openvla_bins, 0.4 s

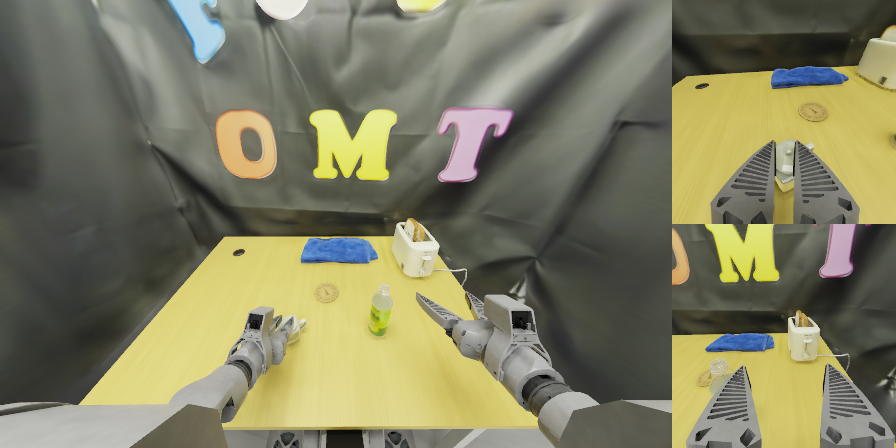R 279 190 499, -1 -16 99, 100 -1 1, 119. L -156 297 589, 10 9 99, 99 8 -11, 28. Base. Camera 648, 1 -86 -51

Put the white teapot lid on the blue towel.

128 128 128 128 128 128 252 130 129 128 128 129 127 64 128 128 128
